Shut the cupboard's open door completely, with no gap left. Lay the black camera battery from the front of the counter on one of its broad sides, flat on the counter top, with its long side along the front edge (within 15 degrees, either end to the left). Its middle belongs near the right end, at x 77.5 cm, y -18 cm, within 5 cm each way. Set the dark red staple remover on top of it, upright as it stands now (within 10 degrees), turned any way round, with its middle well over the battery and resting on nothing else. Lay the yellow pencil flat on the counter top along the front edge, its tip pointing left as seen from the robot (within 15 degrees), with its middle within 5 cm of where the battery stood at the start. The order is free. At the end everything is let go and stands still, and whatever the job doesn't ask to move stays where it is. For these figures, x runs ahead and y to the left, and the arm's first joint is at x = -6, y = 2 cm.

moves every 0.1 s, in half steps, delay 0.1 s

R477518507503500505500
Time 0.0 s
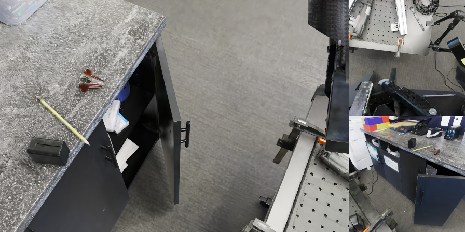C561 R541587295520595475469482407084e643521278

R455534517505500512500
R436550524507498517500
R427560527507496517500
R427560527509496518500
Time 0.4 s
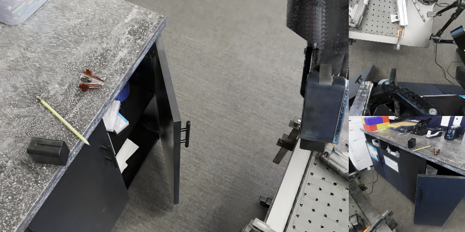C561 R533593297513596477470482406084e641521279

R426560529509496518500
R426558529511496518500
R425558531511496518500
R447542523510496514500
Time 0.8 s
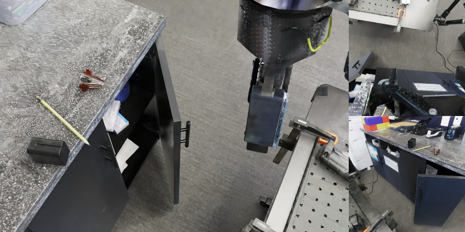C561 R522601301504598480471482406084e636521281

R446544525510496514500
R441546528510496516500
R432552531511496518500
R449542524511496512500
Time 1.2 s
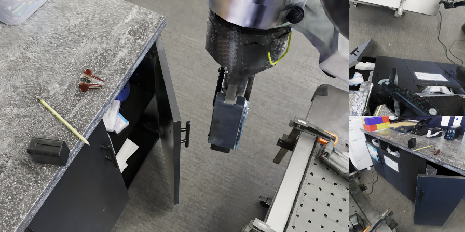C561 R513608305496599484473483405084e631521282

R447544523511494512500
R440546525510494514500
R430552529511494518500
R447542523508496513500
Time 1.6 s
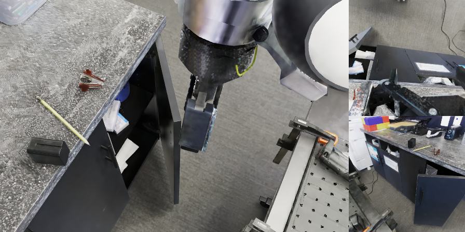C561 R504614308489599487475485404084e626521284

R444544524510496514500
R438546525510496516500
R428550528511496518500
R447542521508496513500
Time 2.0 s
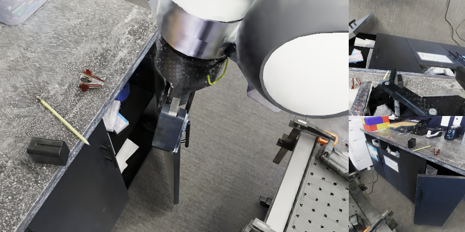C561 R495621311481598490477486404084e620522286

R445544523508496513500
R438546525510496514500
R427550527511496518500
R441540521508496513500
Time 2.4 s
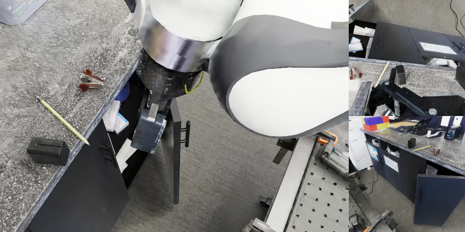C561 R487628315473596494478488403084e613524289

R439544521508494513500
R432544525510494516500
R418546527511496518500
R433536521508496513500
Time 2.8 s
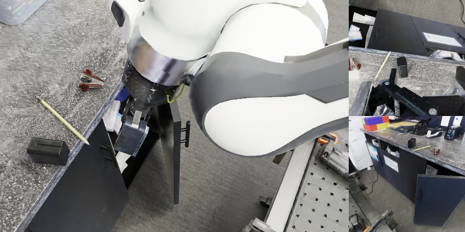C561 R479635318466594497480490403084e606527291

R430542522508496513500
R425544525508496515500
R416550528509494518500
R433542521508496513500
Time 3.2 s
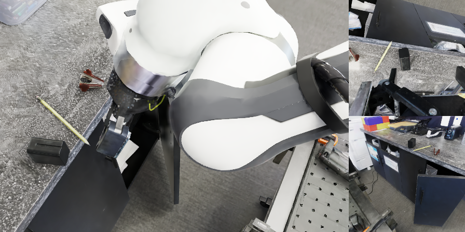C561 R471642321460591500481492402084e598531294

R428546522508496513500
R424548522508496515500
R417554524509494518500
R431544520508496513500
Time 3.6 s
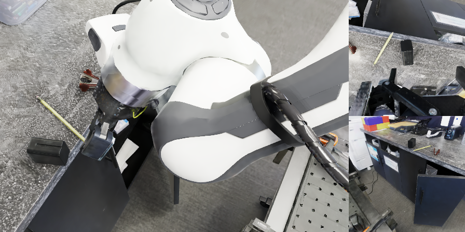C561 R463649324453588503482494402084e590536297

R431550520507496513500
R426554521508496515500
R419558523509496518500
R420566521509496518500
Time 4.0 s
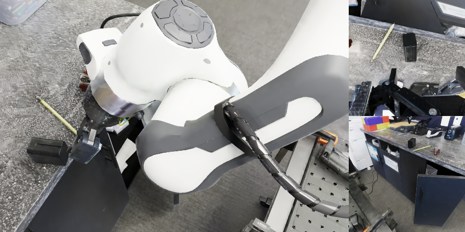C561 R455657326448585506482496402084e582543300

R427566519508496515500
R435560515507496513500
R443546514505496510500
R451534510506496508500
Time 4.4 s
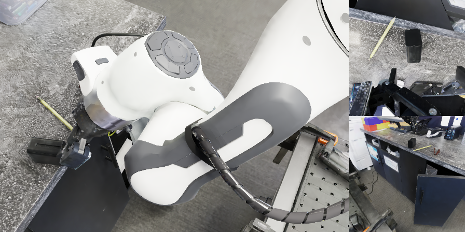C561 R448667328443582508483497402084e574552302

R458524508506496508500
R465520506504496508500
R469516505505496506500
R471516506505496506500
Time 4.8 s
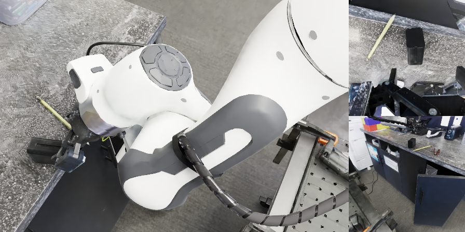C561 R445671329442581508483498401084e571557303

R473514506505496506500
R474514504505496506500
R476514503505496506500
R479508502503496503500
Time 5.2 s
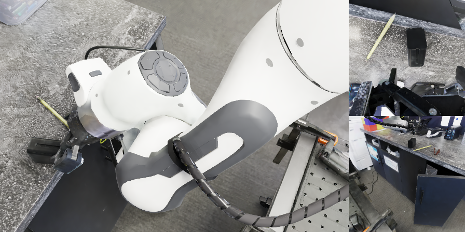C561 R443673329440580509483498401084e569559304

R480504502
R483498501
R485498502
R487498500
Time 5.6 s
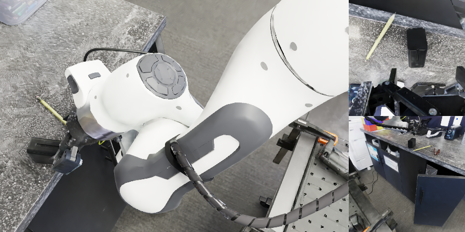C561 R442674329440580509483498401084e568561304

R487498500
R489500501
R491500501
R496502501
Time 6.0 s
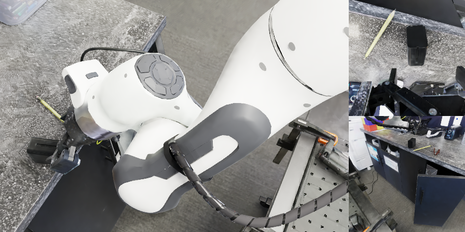C561 R441674329440579509485499401084e568561304

hold
hold
hold
hold
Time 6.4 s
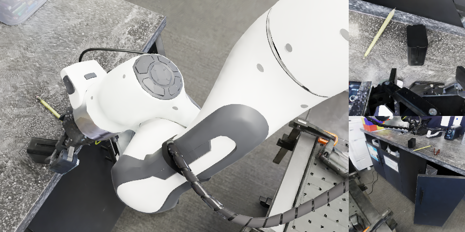C561 R441674329439579509485499401084e567563305

hold
R496524507
R490550513
R476572518
R462588520499498502500
R453580517
R447570515
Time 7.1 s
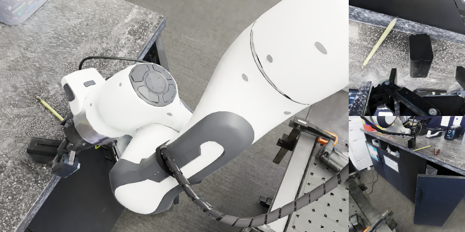C561 R438685331440580508486499401084e564570306

R452550512
R457536510
R469520505
R479508502
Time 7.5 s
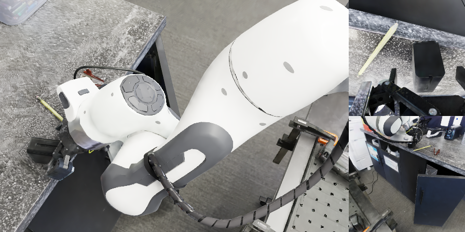C561 R433692333439579508485499401084e561579308

R488502498500500500460
R493500496501500498460
R495502494501498498460
R497504495501498498460
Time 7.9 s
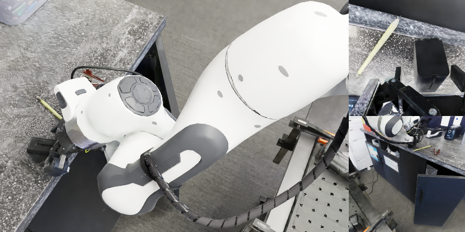C561 R432692333438578508486499401062e560581308

R499504497501500498460
R500504500501500498460
R500502500501500498460
R501502503501500498461
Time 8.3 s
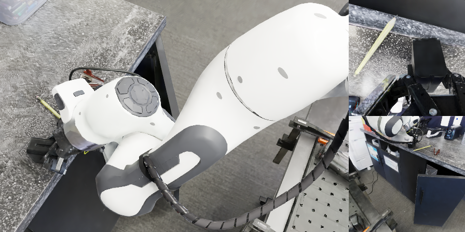C561 R431692332439579508486499401039e560581307

R501502503501500498461
R501502503500500500461
hold
hold
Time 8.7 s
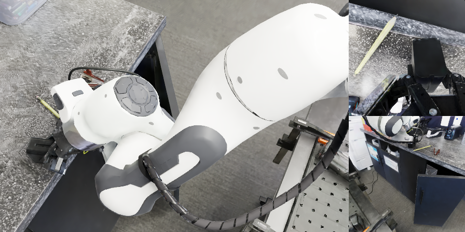C561 R431692332439579508486499401039e560580307

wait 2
R504488501
R506472500
R513450500
R521426500
R536404499
R553390498
R552408495
R545430491
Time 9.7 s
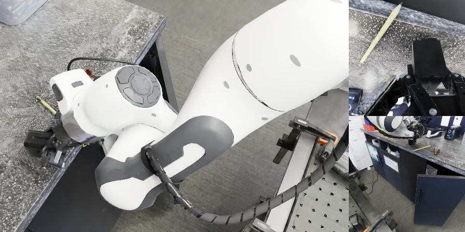C561 R433683334438578509486500401039e562575307

R536454486
R528468484
R522472484
R517470486
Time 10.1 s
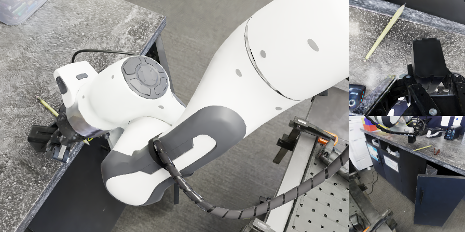C561 R436681334439579509486500401039e565570307

R514470490
R513476493
R511488497
R507498498
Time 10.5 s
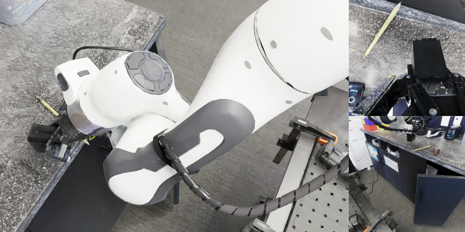C561 R437676332439579508486499401039e566566307

R502506501
R497506501
R493504502
R491502501
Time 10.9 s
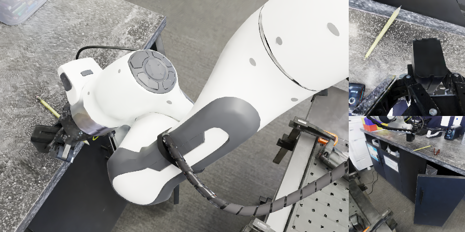C561 R439677332440579508486499401039e567565307

R491502501
R491502501
R491502501
R491502501
R493502502
R493504502
R506502529499514497490
R521498555497526495490
R523496555498526493490
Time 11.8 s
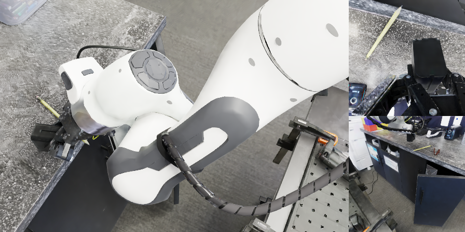C561 R439677335440579510482498402039e566565307

R530492564497530491490
R537488568495536490490
R539486564495534490490
R541482569495536490490
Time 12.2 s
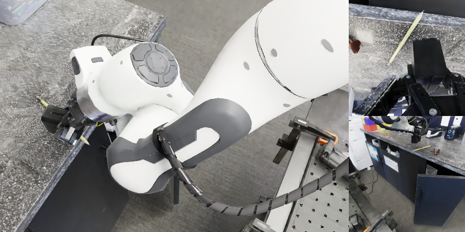C561 R443678346444580519466498406039e565565303

R544482574495538490490
R541482569496536492490
R541484576496538492490
R540488580497540495490
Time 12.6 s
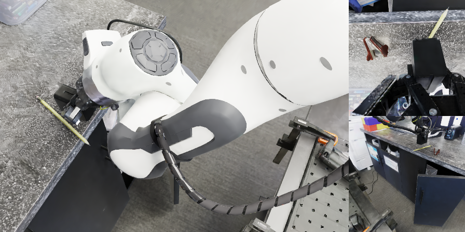C561 R447676357449582527451498413039e564565299

R537490575497538495490
R534496580499538496490
R532500585499540496490
R526502579501538498490
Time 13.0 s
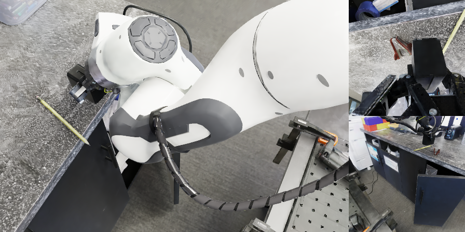C561 R453675369456583536435498424039e563566295

R524502585503540499490
R524502589503540499490
R522502584503538499490
R523500589503538499490
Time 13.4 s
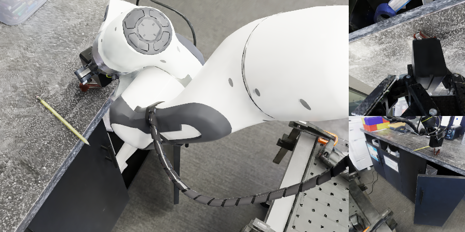C561 R457676381464582544422499437039e561570292

R525498594503542499490
R521498586503538499490
R522496591504540499490
R523498593504540499490
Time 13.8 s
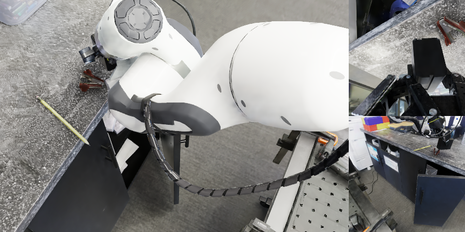C561 R461676393472582550412499452039e558577292

R523498589504538499490
R523498593504540499490
R524500598504542499490
R522500591504538499490
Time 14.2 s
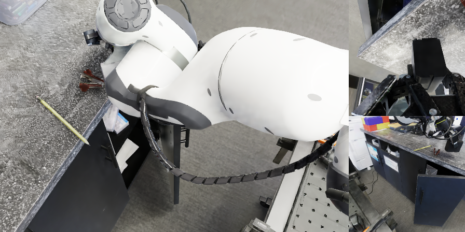C561 R465677405482581556405500470039e556584294

R521516593504538501490
R521528588504536501490
R519528575504530501490
R513534559504522499490
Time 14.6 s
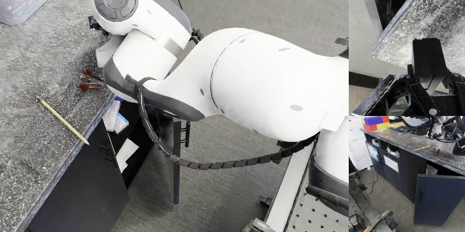C561 R468681416491580559401499486039e556592299

R508536542504518499490
R504532533503514499490
R504520526503512499490
R506512527503510499490
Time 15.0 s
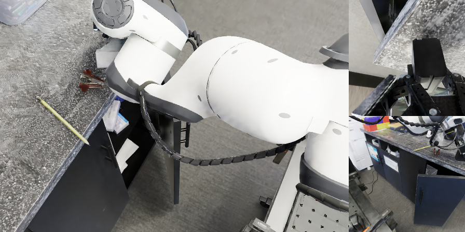C561 R469688418493580560400499491039e556600302

R509506526503508499490
R509504524503508499490
R509504524503508499490
R510502522501508498490
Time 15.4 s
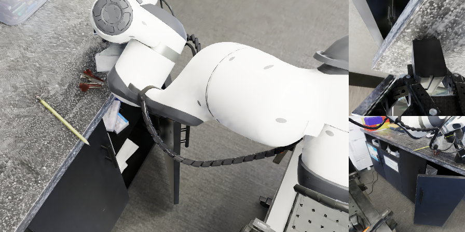C561 R469691419494579561400498492039e556603304

R510500522501508498490
R510498522501506496490
R512500521501506496490
R512502521501506496490
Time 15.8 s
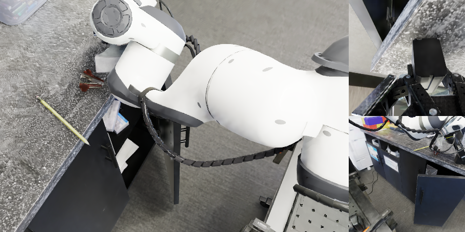C561 R468692420494579561400498492039e556605304

R515504519501506496490
R515504519501508498490
R516504517501508498490
R516504517499508497490
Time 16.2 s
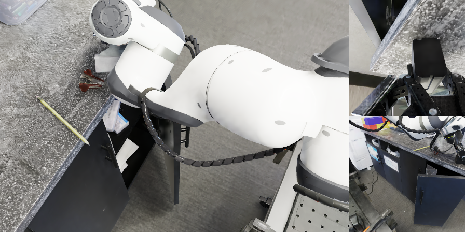C561 R468692420494579561400498492039e556605305

R516504517499506496490
R518504516499506496490
R516504516499506496490
R513504512
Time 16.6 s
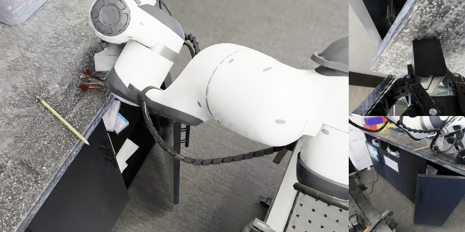C561 R469692421495579561400499494040e557606306

R508502507
R506502502
R504502499
R503502497
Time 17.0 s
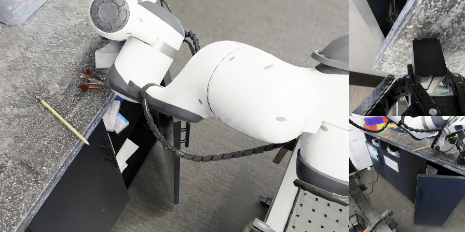C561 R469692422496579561400499495040e557606307

R503502497
R503502497
R503502497
R503502497
R503502497
R503502497
R503502497
R503502497500500500540
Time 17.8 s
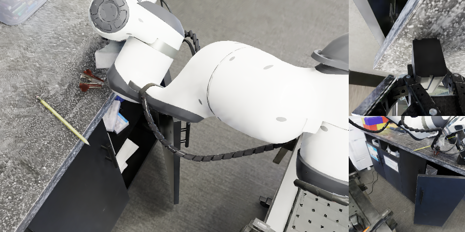C561 R469692422497579561400500495039e557606307

R503502497500500500540
R503502497500500500540
R498498499501500503538
R494488500501500504529
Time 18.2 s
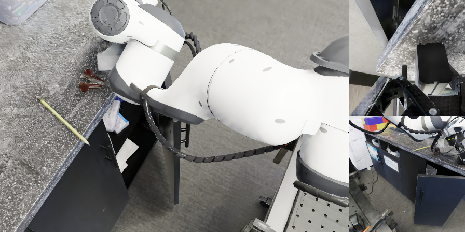C561 R471694422498579561400501495064e557607307

R491482501501500504520
R491482501501498504511
R493484502
R497488503
